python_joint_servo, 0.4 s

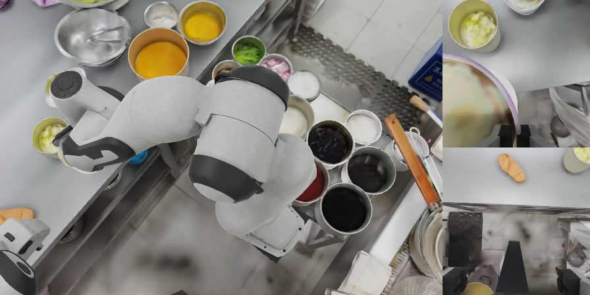R joints 1 -39 0 -159 -1 120 44, -326 -233 357, 0 1 -100, -4 100 1, 78. L joints -14 -1 29 -143 7 143 64, -454 101 251, -1 -6 -100, 16 98 -6, 3. Camera 31 27 1306, -18 23 -96, 78 62 0
right.servo_j([0.018, -0.679, -0.004, -2.781, -0.017, 2.097, 0.771])
right.gripper.move(0.078)
left.servo_j([-0.243, -0.018, 0.509, -2.492, 0.116, 2.496, 1.124])
left.gripper.move(0.003)

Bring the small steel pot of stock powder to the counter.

left.servo_j([-0.158, 0.198, 0.524, -2.317, -0.054, 2.524, 1.358])
left.gripper.move(0.000)
